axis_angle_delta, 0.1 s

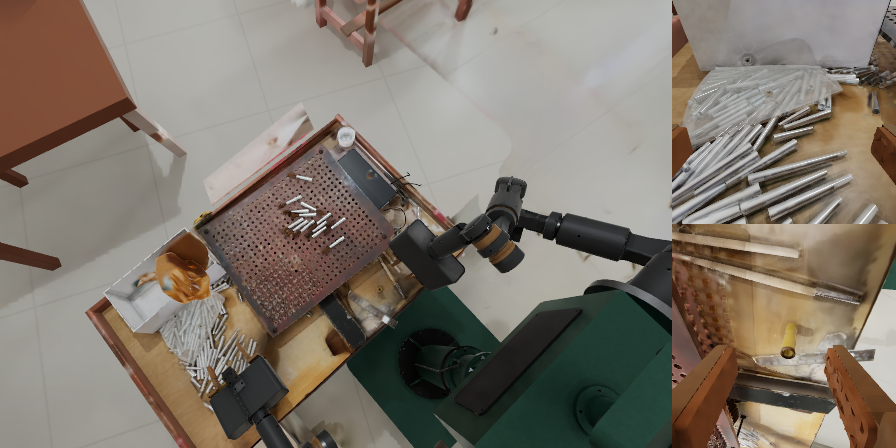R 323 -5 100, 11 31 -94, -99 -3 -13, 36. L 436 428 76, 93 1 -36, 0 -100 -3, 72. Camera 316 202 1016, 20 -17 -96, -65 -76 0

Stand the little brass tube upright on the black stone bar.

right position: -0.7 3.8 -1.7; rotation: -0.18 0.51 -0.84 11.8; gripper: 3.3
left position: 0.1 -0.1 0.2
